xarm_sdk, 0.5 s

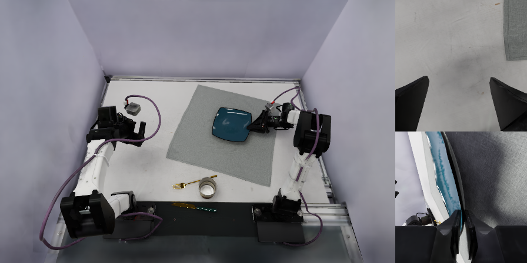R 409 -234 36, 31 83 -47, -5 -48 -88, 4. L 282 301 159, 63 -23 -75, -32 -95 2, 82. Camera -178 33 962, 52 0 -86, 1 -100 1
right.set_servo_cartesian([409.2, -233.5, 36.3, -118.1, -6.1, -17.4])
right.set_gripper_position(47)
left.set_servo_cartesian([281.7, 301.4, 158.9, 178.8, -41.7, -18.1])
left.set_gripper_position(850)

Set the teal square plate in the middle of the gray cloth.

right.set_servo_cartesian([395.4, -226.4, 25.4, -115.4, -0.6, -16.6])
right.set_gripper_position(0)
left.set_servo_cartesian([281.7, 301.3, 158.9, 178.8, -41.8, -18.1])
